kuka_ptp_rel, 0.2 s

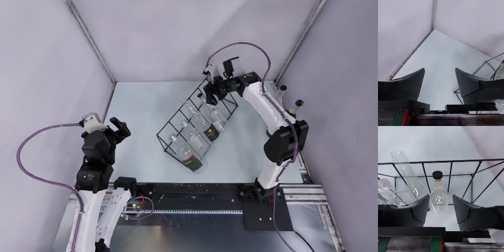R joints 22 106 105 -47 -23 -23, 414 -79 229, 42 59 -69, 81 -58 0, 65. L joints -5 25 42 -33 -23 -20, 217 343 264, 92 30 -25, 36 -90 25, 86. Camera -121 11 856, 51 3 -86, 1 -100 -2

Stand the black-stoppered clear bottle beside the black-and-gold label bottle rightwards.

R: PTP_REL {A1 -0.01, A2 -0.06, A3 -0.10, A4 -0.04, A5 -0.07, A6 -0.07}
R: GRIP(64.7)
